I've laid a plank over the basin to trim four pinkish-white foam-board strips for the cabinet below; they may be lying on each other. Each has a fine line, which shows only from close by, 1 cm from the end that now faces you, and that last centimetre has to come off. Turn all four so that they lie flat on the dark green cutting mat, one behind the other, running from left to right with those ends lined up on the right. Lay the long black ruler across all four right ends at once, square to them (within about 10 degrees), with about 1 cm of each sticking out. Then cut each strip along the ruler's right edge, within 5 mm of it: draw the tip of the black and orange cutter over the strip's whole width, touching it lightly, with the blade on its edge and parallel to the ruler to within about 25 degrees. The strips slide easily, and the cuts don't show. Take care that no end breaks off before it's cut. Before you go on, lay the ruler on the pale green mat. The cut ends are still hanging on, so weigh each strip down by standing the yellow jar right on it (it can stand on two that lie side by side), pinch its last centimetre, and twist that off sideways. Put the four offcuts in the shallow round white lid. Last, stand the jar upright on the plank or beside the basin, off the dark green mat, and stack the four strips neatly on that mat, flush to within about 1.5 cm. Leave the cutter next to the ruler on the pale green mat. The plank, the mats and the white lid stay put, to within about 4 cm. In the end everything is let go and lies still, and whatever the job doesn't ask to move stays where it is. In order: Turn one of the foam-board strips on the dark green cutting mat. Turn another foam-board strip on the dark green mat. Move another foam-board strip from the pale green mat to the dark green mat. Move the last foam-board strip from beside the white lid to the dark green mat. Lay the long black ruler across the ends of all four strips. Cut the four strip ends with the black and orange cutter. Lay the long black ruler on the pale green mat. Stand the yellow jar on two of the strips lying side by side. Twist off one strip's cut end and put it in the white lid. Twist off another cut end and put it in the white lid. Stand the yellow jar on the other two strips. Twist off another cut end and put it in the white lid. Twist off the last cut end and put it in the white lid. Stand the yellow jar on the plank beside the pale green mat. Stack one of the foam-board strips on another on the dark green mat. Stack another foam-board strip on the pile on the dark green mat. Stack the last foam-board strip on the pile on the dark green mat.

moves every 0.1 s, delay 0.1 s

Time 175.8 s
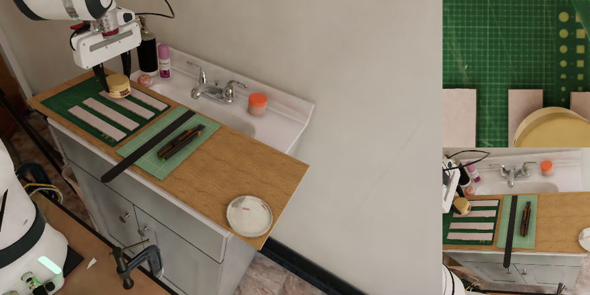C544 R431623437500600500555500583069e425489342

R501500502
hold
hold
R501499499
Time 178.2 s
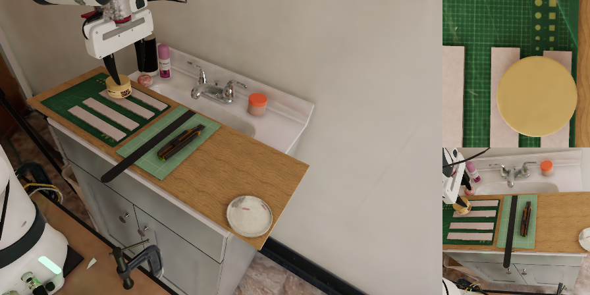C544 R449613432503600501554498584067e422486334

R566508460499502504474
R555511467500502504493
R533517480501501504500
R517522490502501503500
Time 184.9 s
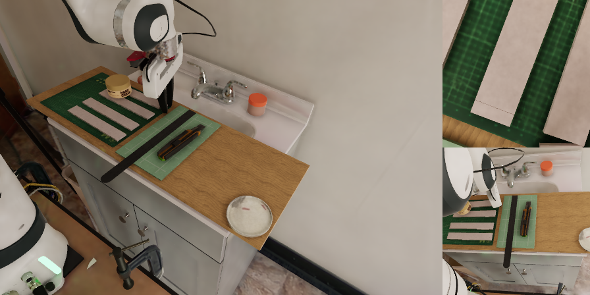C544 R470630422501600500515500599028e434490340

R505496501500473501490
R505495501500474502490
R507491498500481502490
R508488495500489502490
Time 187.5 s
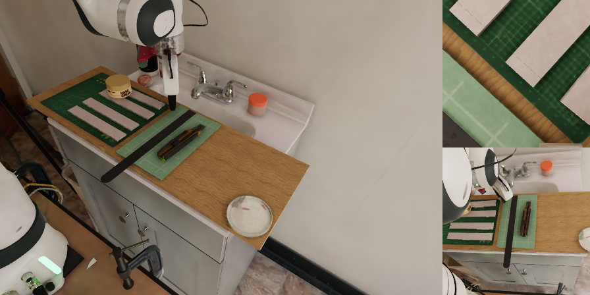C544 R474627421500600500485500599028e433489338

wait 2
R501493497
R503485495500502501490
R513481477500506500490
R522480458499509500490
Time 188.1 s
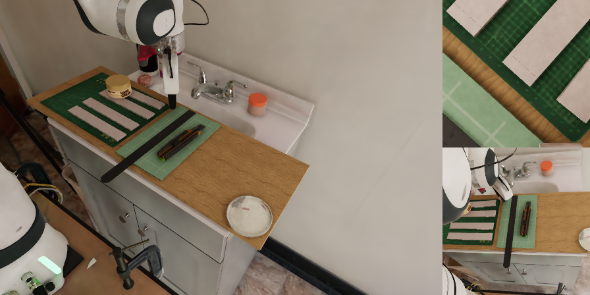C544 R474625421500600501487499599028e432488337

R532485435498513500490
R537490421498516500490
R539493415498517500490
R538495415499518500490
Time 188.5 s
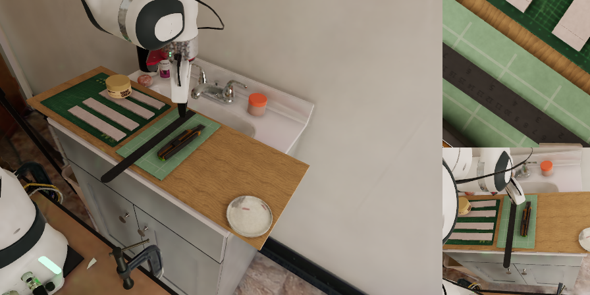C544 R486622402499600501503499600028e427486330

R537495418499518500490
R537496421500518499490
R537496423500518499490
R538497424500518499490
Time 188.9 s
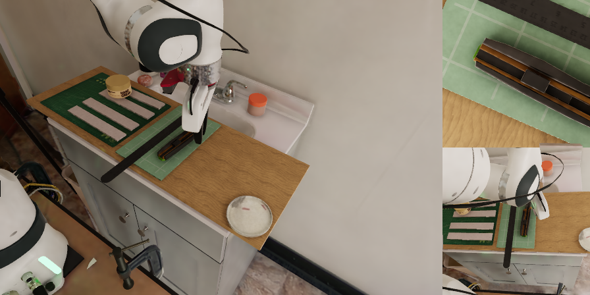C544 R499622377500600500523500597028e424484323

R539497423500518500490
R540497423500517500490
R539497426499516500490
R538498430499515500490
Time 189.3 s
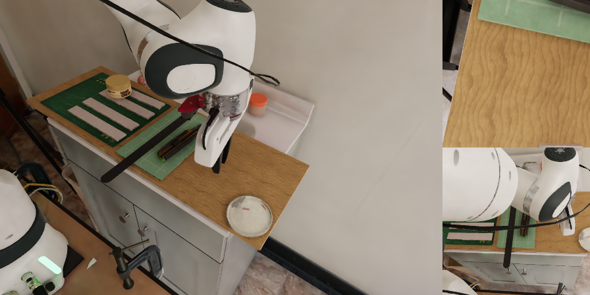C544 R511622354499600501542499591028e424484319

R533500443498512500490
R530503454498510500490
R525510468497506500490
R521518477497503501490
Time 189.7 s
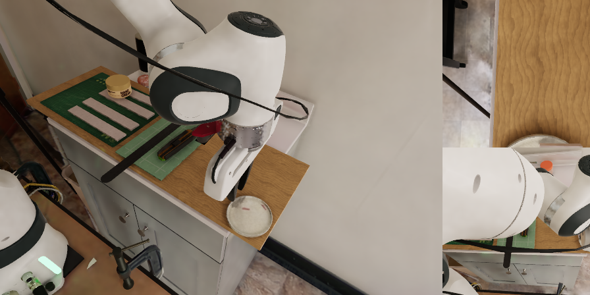C544 R518620338501600503554497584028e426484317

R517522486497501501490
R514524490497500501490
R513521493497499501490
R512518494497499502490
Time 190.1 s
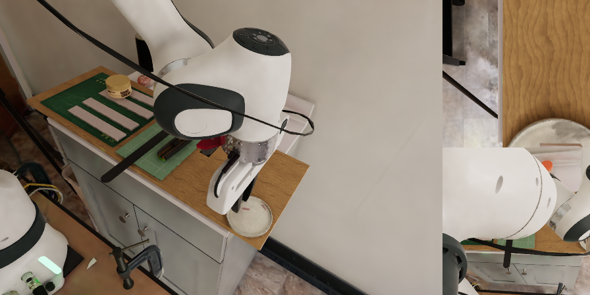C544 R520625336501600502556497583028e430485318

R511514495497499502490
R512512495498499501490
R512509496
R511508496
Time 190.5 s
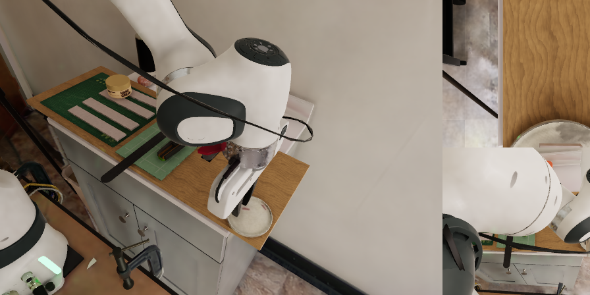C544 R520627335501600502556498583028e433485318

R510507496
R510506496
R510506496
R509506496
R506506497
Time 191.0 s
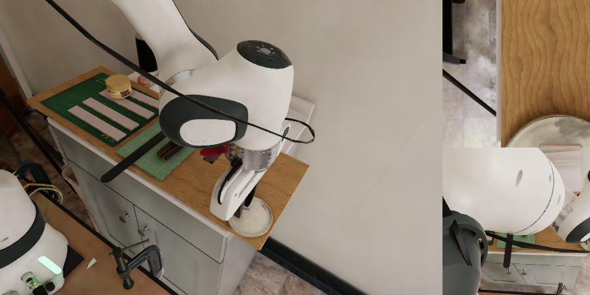C544 R522628335501600502556498583028e435486319

R503504498
hold
hold
R498497501
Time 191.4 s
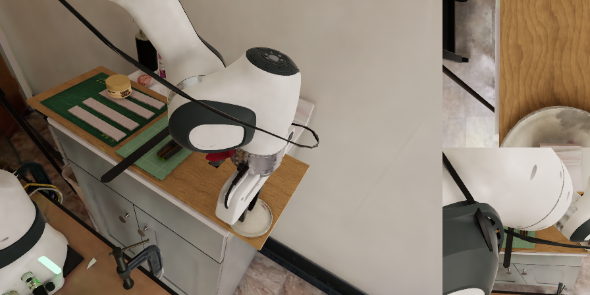C544 R523630334500600500555500583028e437486319

R498497501
R498497501
R498497501
R498497501
R498497501
R498497501
R498497501
R498497501500500500514
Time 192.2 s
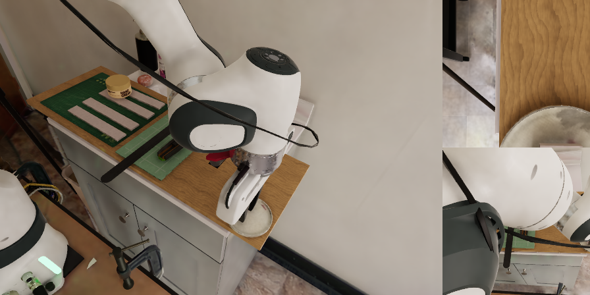C544 R523630334500600500555500584028e437486319

R498497501500500500513
R497498500500500500508
R497499500
R496500499
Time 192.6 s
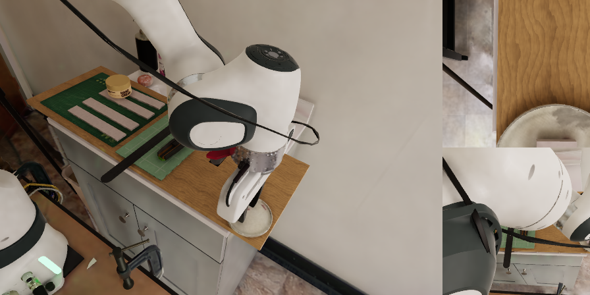C544 R523629335501600500555499584040e437486319

R496501499
R496492500
R497484500
R488476514
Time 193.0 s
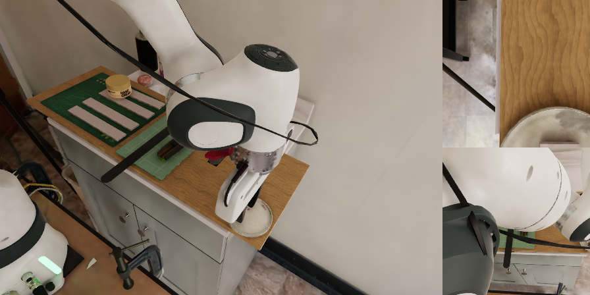C544 R522628334500600500555500584040e434486319

R479472528
R464479547
R453488561
R446495567
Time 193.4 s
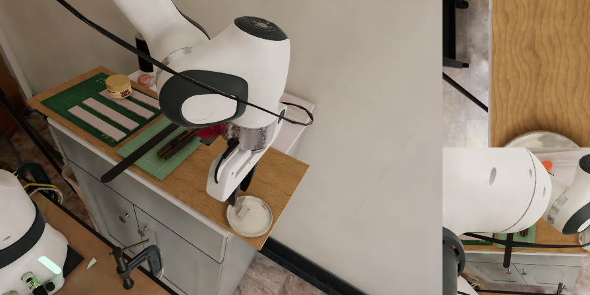C544 R515622345500600500555500583040e426484318

R444499568
R445500567
R447500567
R448500567
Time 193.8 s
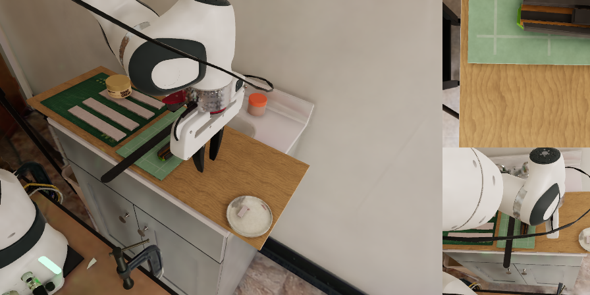C544 R497622366500600499554501584040e418484318

R448500569
R448500570
R447500572
R450500572503501502500
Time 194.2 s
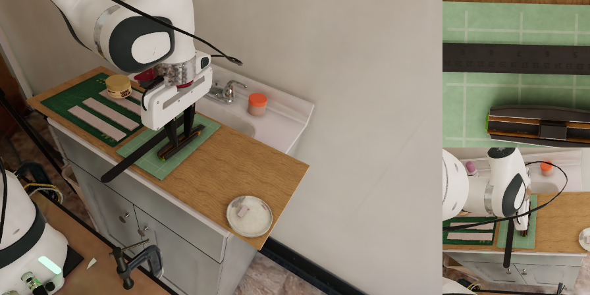C544 R483622382502600498554501584040e415484320

R452500573503501502500
R462501563502501503500
R469505554502501505500
R479507541501501506500
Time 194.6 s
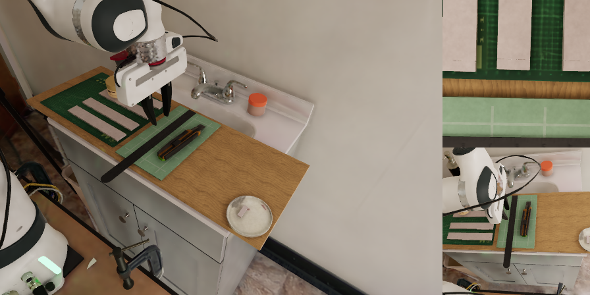C544 R467620400505600499554498584040e413484322

R486509533501501506500
R490509527501500505500
R492509523501500505500
R493508520501500505500
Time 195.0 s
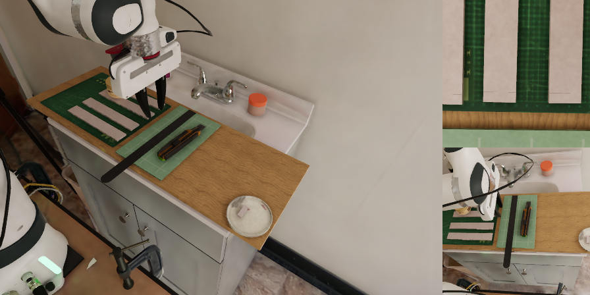C544 R465620404504600500554498584040e414484324

R494507518501500504500
R495507518501500504500
R495507517501500504500
R495507517501500504500
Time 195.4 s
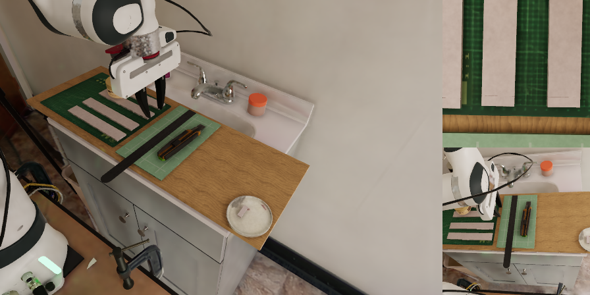C544 R464620405503600500554498584040e416484325

R495507515500501504500
R496507510500501504500
R498506505500501503500
R500503501
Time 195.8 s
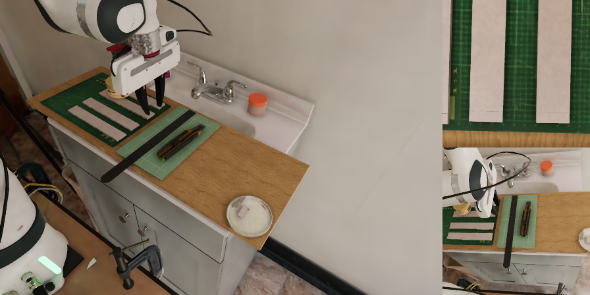C544 R463622409501600500554500584040e418485327

R501500498
R502497497
R501497497
R501496497
